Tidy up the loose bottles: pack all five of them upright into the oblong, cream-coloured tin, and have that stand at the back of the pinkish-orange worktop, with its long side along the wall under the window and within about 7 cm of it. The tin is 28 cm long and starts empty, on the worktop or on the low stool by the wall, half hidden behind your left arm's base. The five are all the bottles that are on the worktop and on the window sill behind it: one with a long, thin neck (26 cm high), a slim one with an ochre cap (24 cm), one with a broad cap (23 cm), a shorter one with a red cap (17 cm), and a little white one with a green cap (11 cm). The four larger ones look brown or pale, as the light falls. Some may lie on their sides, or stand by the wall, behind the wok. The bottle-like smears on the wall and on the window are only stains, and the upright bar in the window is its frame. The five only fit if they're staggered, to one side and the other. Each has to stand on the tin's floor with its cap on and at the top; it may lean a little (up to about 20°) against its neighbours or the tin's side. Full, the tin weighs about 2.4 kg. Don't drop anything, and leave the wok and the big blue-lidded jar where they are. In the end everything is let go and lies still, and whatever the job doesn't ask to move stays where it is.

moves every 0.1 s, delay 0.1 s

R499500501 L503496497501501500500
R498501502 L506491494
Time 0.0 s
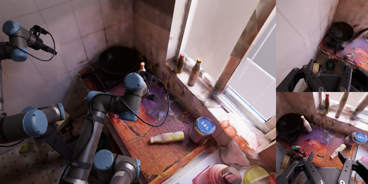C555 R512722397523590538586500449087 L361718481524588541587499451088

R498501502 L508488492502502501500
R498501502500499501500 L508488492
R498501502 L507489492502502501500
R497501503 L508488491502502501500
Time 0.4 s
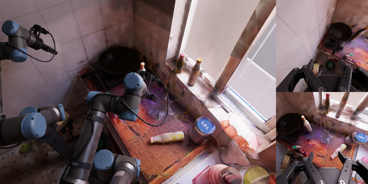C555 R511722397521590538587500450087 L364714478524588542586501450088

R497501503 L508488491503502501500
R497501503499499500500 L508488490502502501500
R498501503 L507489491502502501500
R498501503 L508489491
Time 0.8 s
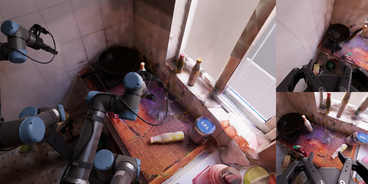C555 R510723398521590538587500451087 L367710475524587544585503447088

R497501503 L508489491502502501500
R498500503 L505492494
R498500503500499501500 L505493493502502501500
R497501503 L506492492
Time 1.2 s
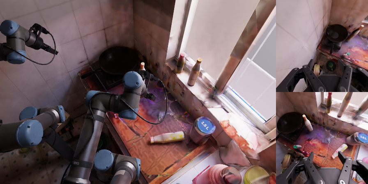C555 R510723399521590537587500451087 L369707472524586545584505446088

R496501504 L508490489502502501500
R496501504500500501500 L507490489502502500500
R497501504 L507490489502502500500
R497501504499499501500 L508489489502502500500
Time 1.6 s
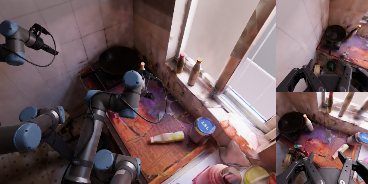C555 R508724400519591537587501452087 L372703468525585546582507444088

R497501504 L508490489502502501500
R496501503 L507491490
R495501504500499501500 L507491489501502501500
R495502504 L507491489502503500500
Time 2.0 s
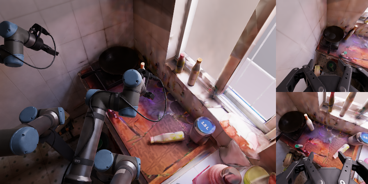C555 R507724401519591537588501452087 L374700465525584547581509442088

R495502505499499501500 L507491488502503500500
R495502505500499501500 L507491488502503500500
R496502505 L507491488
R495502505500499501500 L507491487502502501500
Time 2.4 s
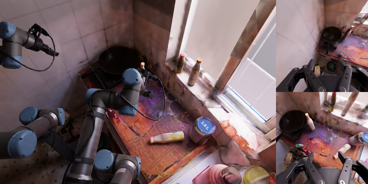C555 R505725403517591537588503454087 L377697460527583548579510439088

R495502505499499501500 L507491488502502501500
R495502504 L506491489502503500500
R494501505499499501500 L506491489502503500500
R494502505 L505492487502503500500
